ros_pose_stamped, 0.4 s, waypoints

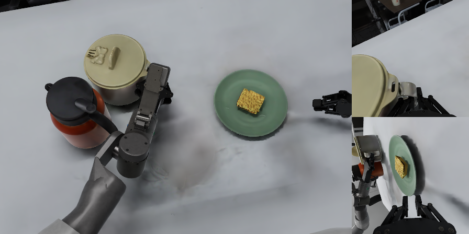R 394 -344 67, 37 80 -46, -20 -42 -89, 13. L 552 4 61, 82 -39 -41, -47 -87 -13, 5. Camera 133 61 870, 36 -8 -93, -23 -97 0
right_pose: {position: {x: 0.3939, y: -0.3442, z: 0.0672}, orientation: {x: -0.835, y: 0.187, z: -0.109, w: 0.506}}
right_gripper: {position: 0.0134}
left_pose: {position: {x: 0.5524, y: 0.0038, z: 0.0612}, orientation: {x: 0.805, y: -0.242, z: 0.536, w: 0.079}}
left_gripper: {position: 0.0053}

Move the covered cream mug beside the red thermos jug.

right_pose: {position: {x: 0.3940, y: -0.3444, z: 0.0672}, orientation: {x: -0.835, y: 0.187, z: -0.109, w: 0.506}}
right_gripper: {position: 0.0138}
left_pose: {position: {x: 0.5508, y: 0.0038, z: 0.0523}, orientation: {x: 0.805, y: -0.244, z: 0.535, w: 0.078}}
left_gripper: {position: 0.0000}
